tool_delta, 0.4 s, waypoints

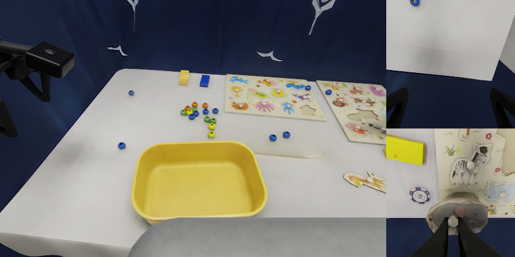R 551 287 331, 13 99 -2, 13 0 99, 10. L -279 210 243, 0 100 -4, 0 -4 -100, 90. Base. Camera 390, 0 72 70, 100 0 0

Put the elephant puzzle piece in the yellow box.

R646445474498504468490 L500500500500500500500 B500500500
